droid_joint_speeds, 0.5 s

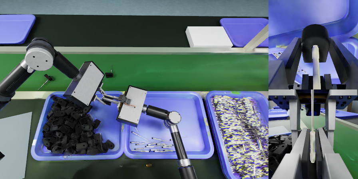R joints 104 -94 -97 -73 90 65 -93, 469 19 151, 30 95 2, 95 -30 -1, 5. L joints -125 -93 140 -90 -47 97 -135, 471 29 120, -14 -41 -90, 95 -30 -1, 26. Camera 253 -92 630, 47 -2 -88, -1 -100 2

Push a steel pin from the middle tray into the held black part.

[0.00, 0.00, 0.00, 0.00, -0.01, 0.00, 0.00, 0.76, 0.00, 0.00, 0.00, 0.00, 0.00, 0.00, 0.00, 1.00]
